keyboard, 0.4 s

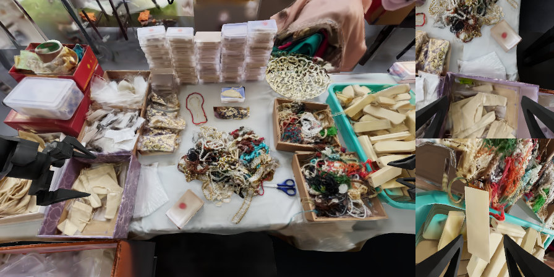R 536 513 182, -21 89 40, -46 -45 76, 51. L -296 426 147, 56 82 9, 14 0 -99, 93. Base. Camera 648, -1 87 50, 100 1 0

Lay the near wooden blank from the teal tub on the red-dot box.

R> f10 w5 x1 L> z2
